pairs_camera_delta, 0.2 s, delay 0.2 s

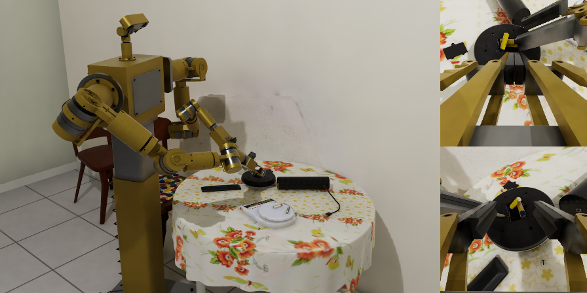R 167 108 2038, 37 27 89, 79 42 -46, 58. L 118 93 2079, 63 77 -8, -40 24 -88, 1. Camera 875, 0 -94 -34

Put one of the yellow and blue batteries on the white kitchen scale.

R: position x=+1 y=-10 z=+9 rotation rx=+4.4 ry=+4.1 rz=+10.9 grip=-12 | L: position x=+0 y=+0 z=+0 grip=-1
